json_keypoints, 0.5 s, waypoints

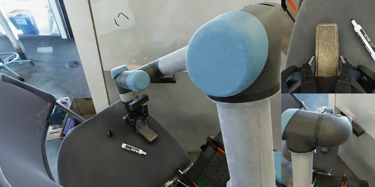R 479 113 -2, -49 0 -87, -2 100 1, 47. Camera 129 414 648, 55 -48 -68, -65 -76 0
{"arm": {"points": [537.4, 113.0, 102.6, 479.5, 79.0, -2.4, 477.9, 146.5, -1.6]}}

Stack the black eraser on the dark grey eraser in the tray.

{"arm": {"points": [537.5, 97.2, 204.1, 501.8, 91.4, 88.8, 505.3, 118.7, 89.7]}}
